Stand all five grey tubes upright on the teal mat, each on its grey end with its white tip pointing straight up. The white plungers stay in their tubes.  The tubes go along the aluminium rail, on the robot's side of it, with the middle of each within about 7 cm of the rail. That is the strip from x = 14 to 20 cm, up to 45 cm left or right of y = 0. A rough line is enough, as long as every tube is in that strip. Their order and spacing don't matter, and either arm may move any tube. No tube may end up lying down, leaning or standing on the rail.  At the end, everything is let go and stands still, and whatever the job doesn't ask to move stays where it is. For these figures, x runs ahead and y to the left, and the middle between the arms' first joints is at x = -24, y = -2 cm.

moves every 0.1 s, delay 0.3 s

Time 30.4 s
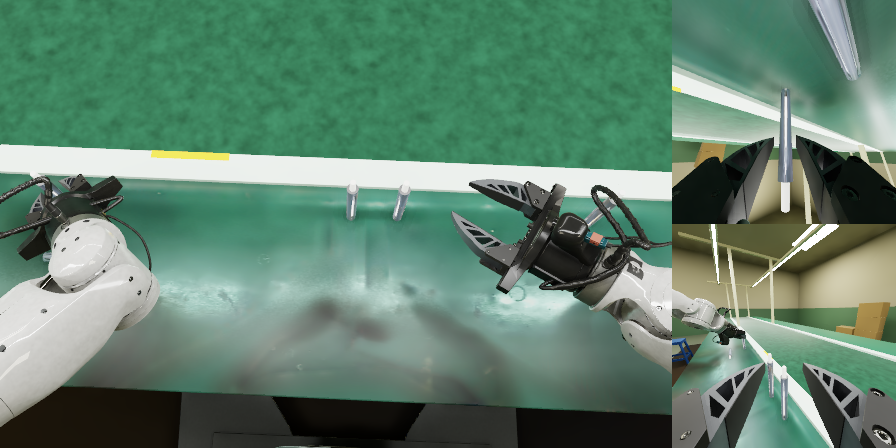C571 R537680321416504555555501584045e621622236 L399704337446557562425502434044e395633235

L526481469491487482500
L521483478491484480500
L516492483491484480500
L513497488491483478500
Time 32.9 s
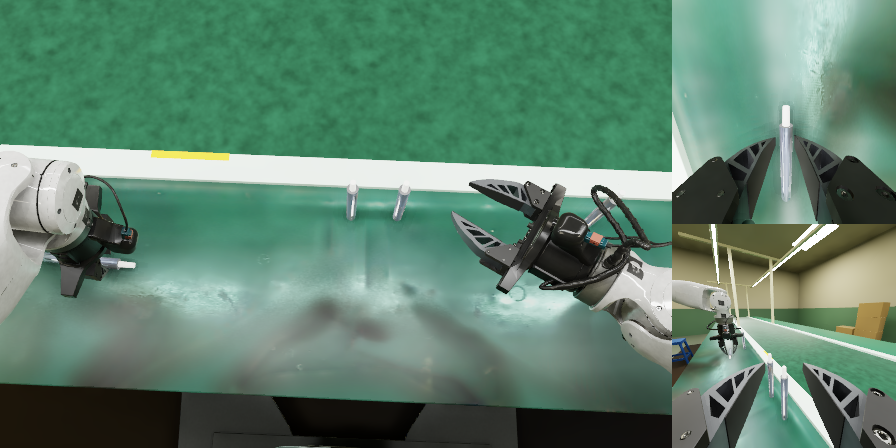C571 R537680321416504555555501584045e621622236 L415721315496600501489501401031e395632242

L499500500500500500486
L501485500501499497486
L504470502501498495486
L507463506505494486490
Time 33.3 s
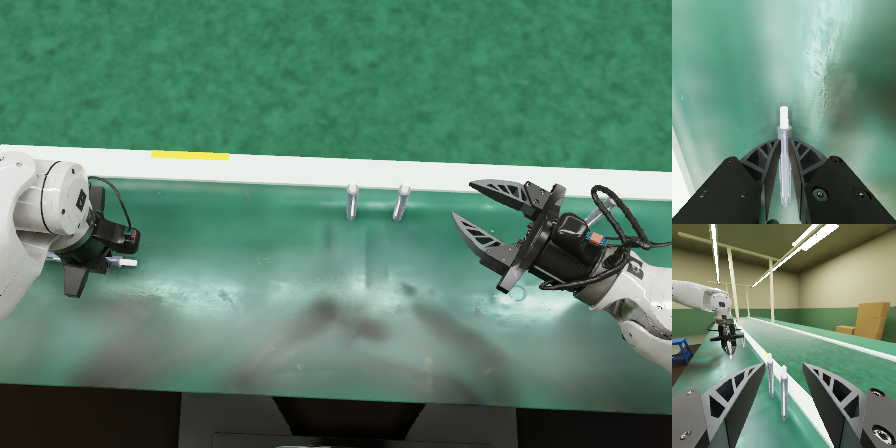C571 R537680321416504555555501584045e621622236 L415722315496600501489501401015e394630242

L513464509509490476490e482470481
L511470509509488474490e485474478
L512476508508488474490
L515482510509487473490
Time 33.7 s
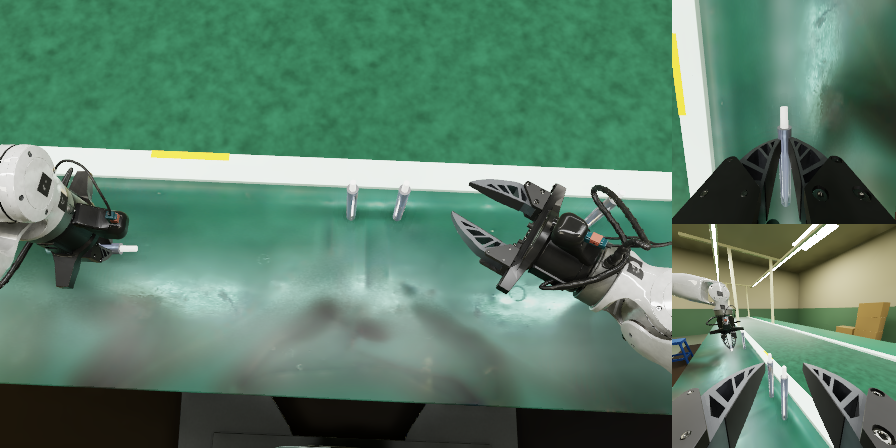C571 R537680321416504555555501584045e621622236 L420708318519598509499509400015e391625238

L517485510509487473490
L520489511508487472490
L521490513508487471490
L522493515509487471490
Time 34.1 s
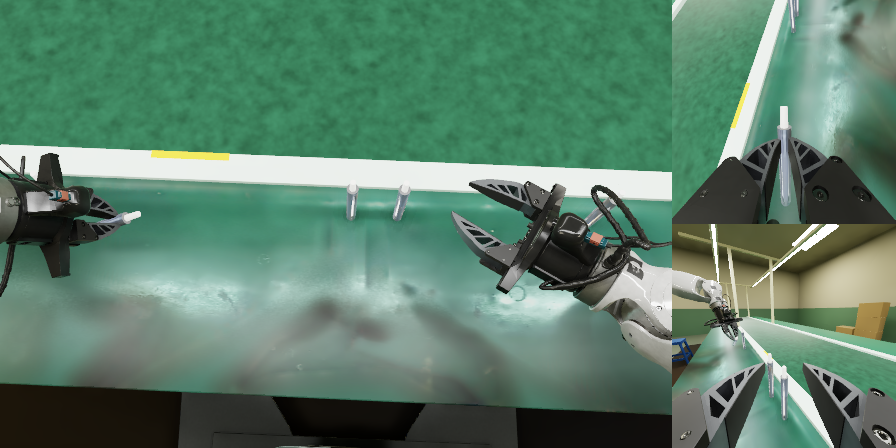C571 R537680321416504555555501584045e621622236 L428698324553581527521519404015e390623230

L521495516510487471490
L520498515509487471490e534540494
L518499515509486471490e538540499
L516501513509487472490
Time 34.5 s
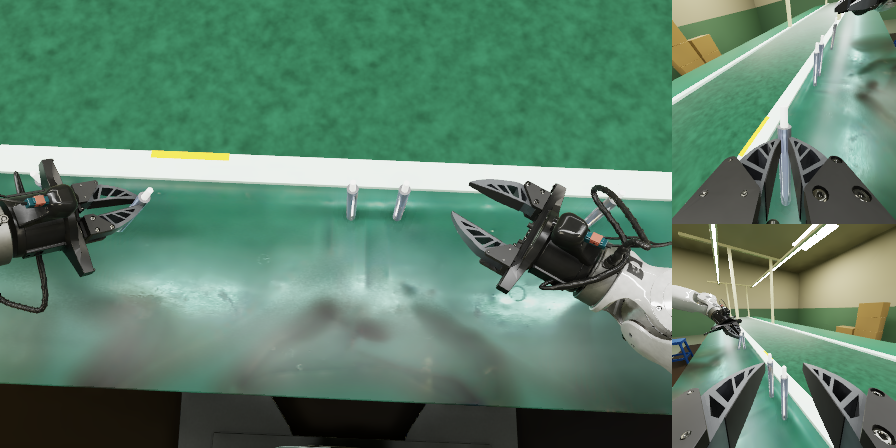C571 R537680321416504555555501584045e621622236 L436694329574549546545516412015e398635224

L513504511508489475490
L510509509505493482490
L508512507503496489490
L504505506502498495490
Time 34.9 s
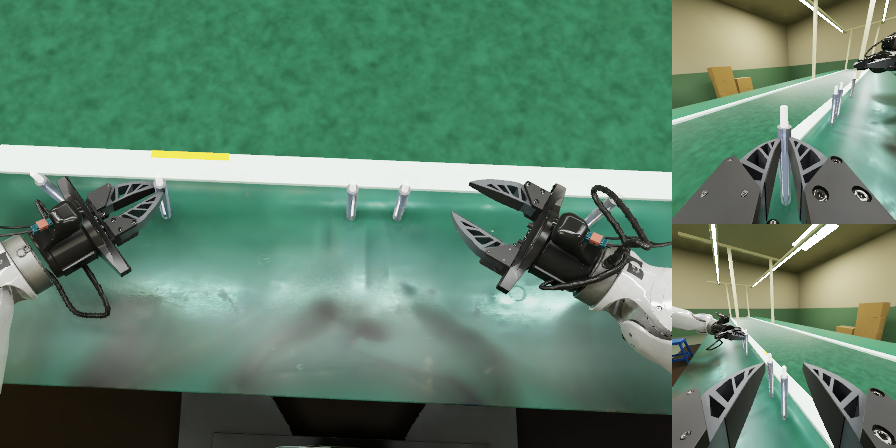C571 R537680321416504555555501584045e621622236 L442694333576513564564505423015e410648224

L503500503
L501497502
L501498502
L501498502
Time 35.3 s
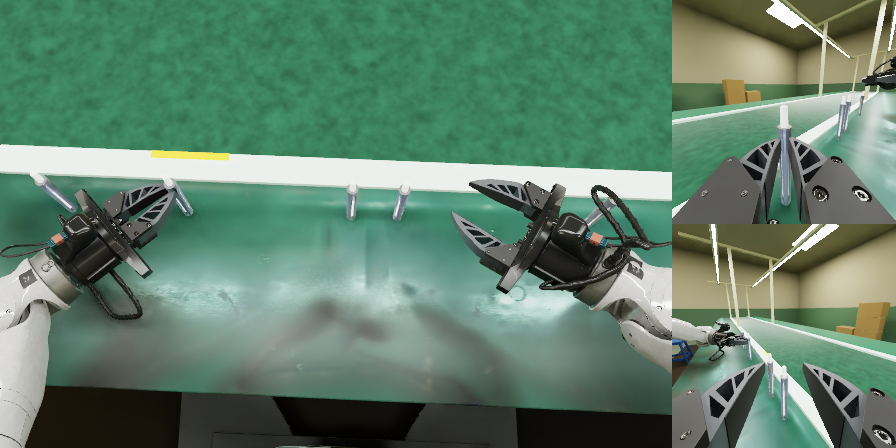C571 R537680321416504555555501584045e621622236 L444698335575504567567501425015e416653227

L501498501
hold
hold
hold
hold
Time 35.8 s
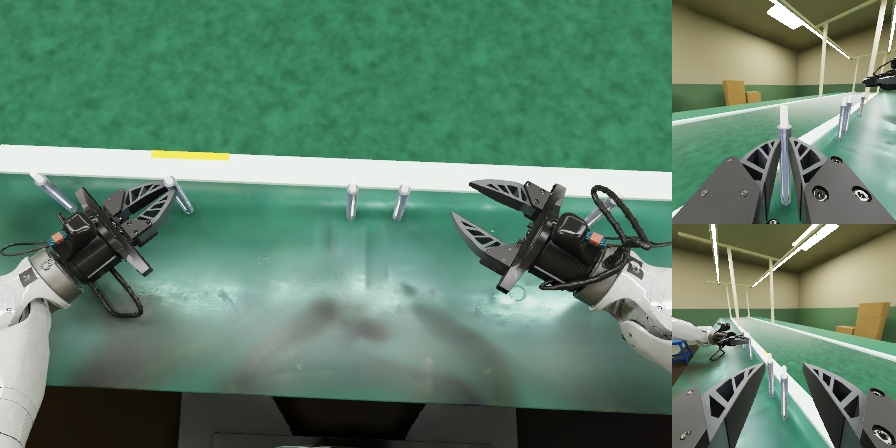C571 R537680321416504555555501584045e621622236 L444697335575504567567500425015e416653227

hold
L500503500500500501506
L501507500
L500509500
L501509500
L501507500
L501506500
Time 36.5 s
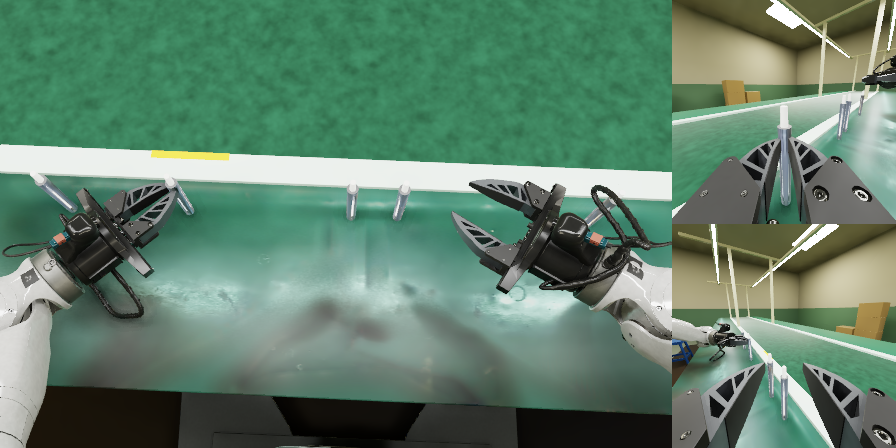C571 R537680321416504555555501584045e621622236 L444699335575504567567501425015e417653228

L501505499499500501515
L501505498499500501515
L500503499499500500526
L500501500500500500518
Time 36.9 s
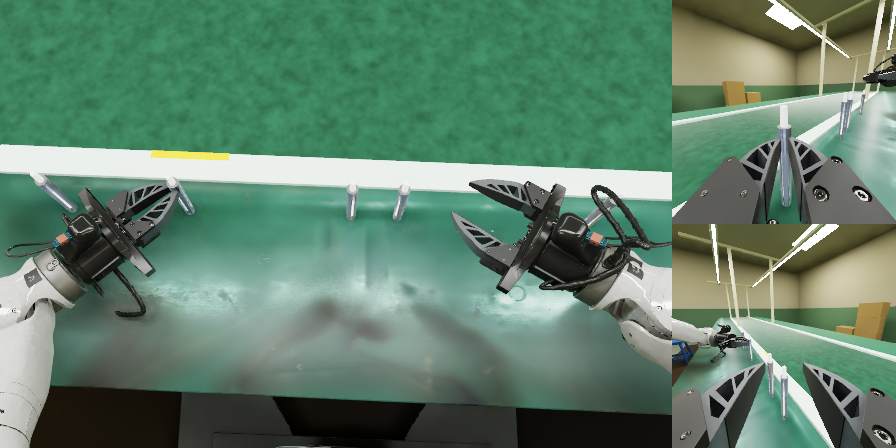C571 R537680321416504555555501584045e621622236 L444700335575504566566502425019e417653230

L490499489500500500509
L480496479
L471486466
L468475457
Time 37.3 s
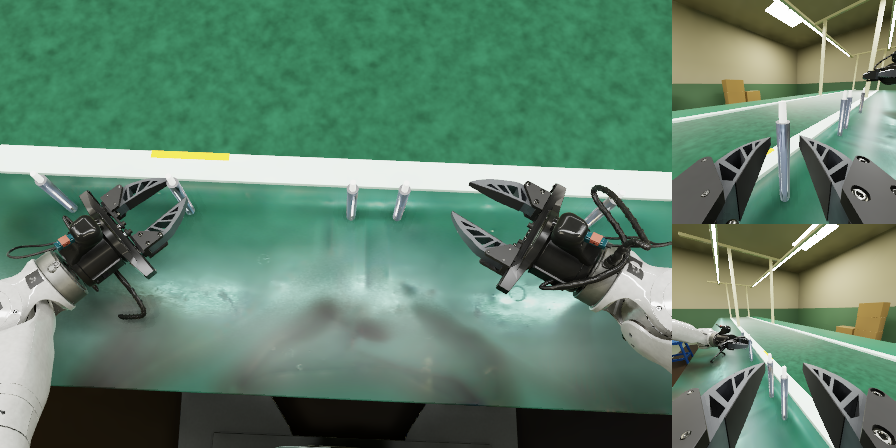C571 R537680321416504555555501584045e621622236 L444700334575504566566501425045e416652227

L477472453499500501523
L487473455499500501523
L495483464499500501534
L497494472498500501523
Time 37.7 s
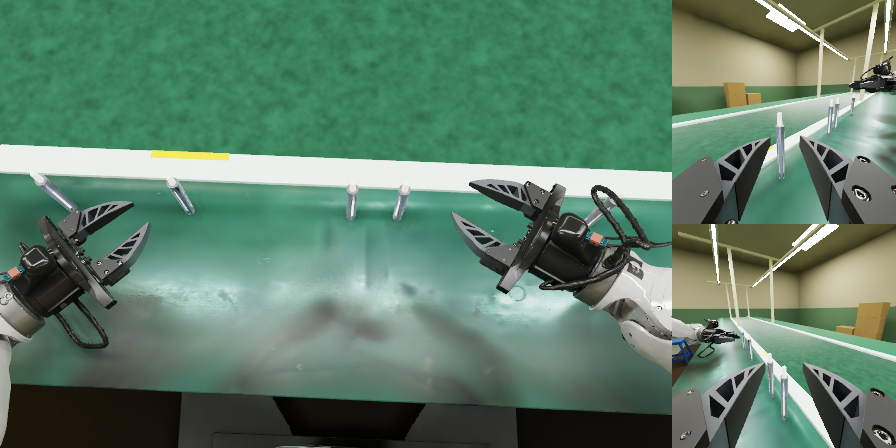C571 R537680321416504555555501584045e621622236 L432691319574503567567502425055e411647216

L499498486499500500512
L499499495
hold
hold
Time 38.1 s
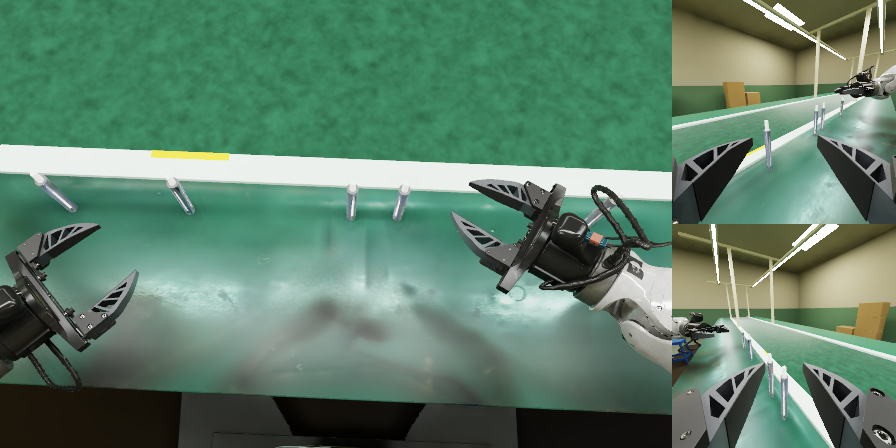C571 R537680321416504555555501584045e621622236 L431687308575505566566501425089e409641204

hold
hold
hold
hold
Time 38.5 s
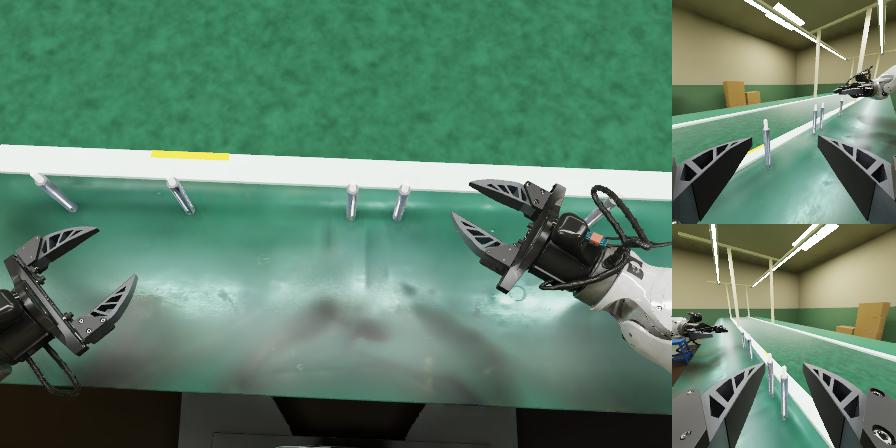C571 R537680321416504555555501584045e621622236 L431686308575505566566501425089e409641204

hold
hold
hold
hold
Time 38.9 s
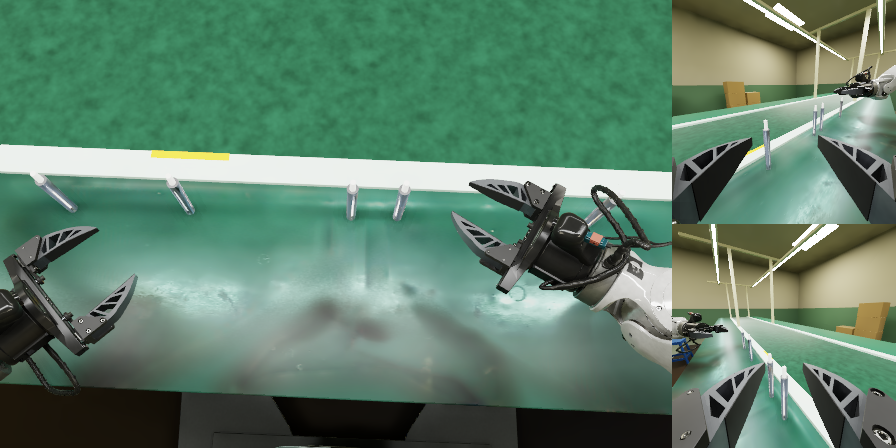C571 R537680321416504555555501584045e621622236 L431686308575505566566501425089e409641204

hold
hold
hold
hold
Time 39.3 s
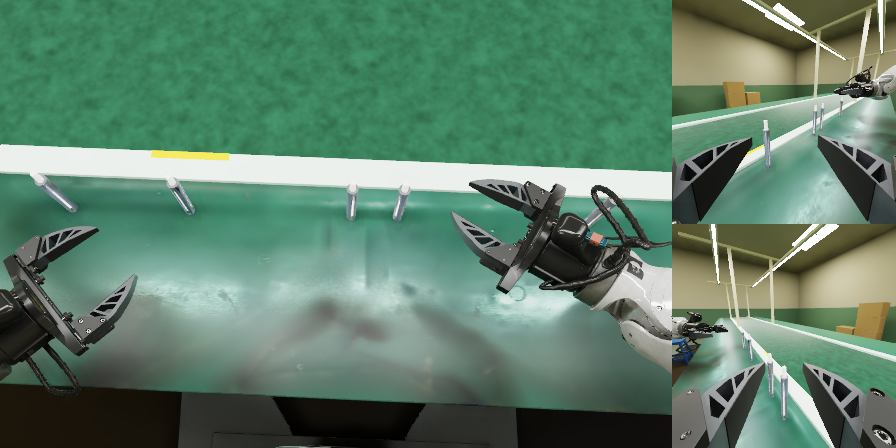C571 R537680321416504555555501584045e621622236 L431686308575505566566501425089e409641204

done
